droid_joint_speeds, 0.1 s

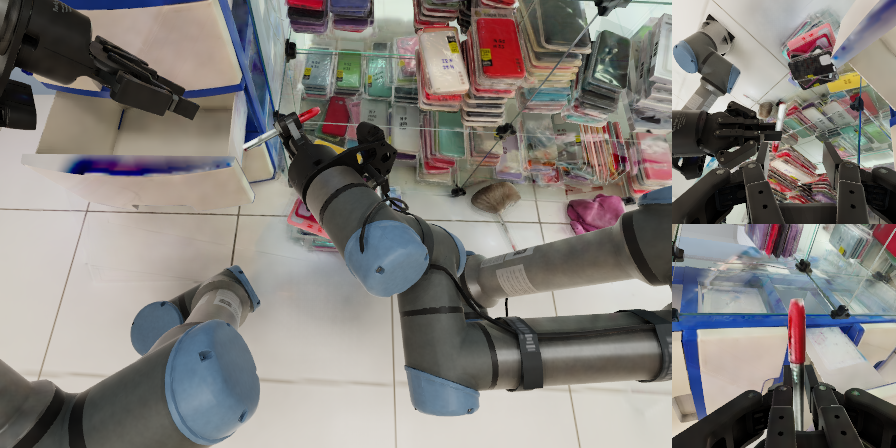R joints 7 -59 -120 -47 35 125, 308 59 482, 77 49 -41, -31 -28 -91, 13. L joints -56 -66 -71 -148 55 -98, 285 178 572, 15 -59 -79, 72 61 -32, 50. Camera -4 -40 945, 33 1 -94, 6 -100 1

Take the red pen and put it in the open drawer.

[-0.20, -0.41, 0.48, 0.37, 0.40, -0.85, 1.00, 0.00, 0.00, 0.00, 0.00, 0.00, 0.00, 0.43]
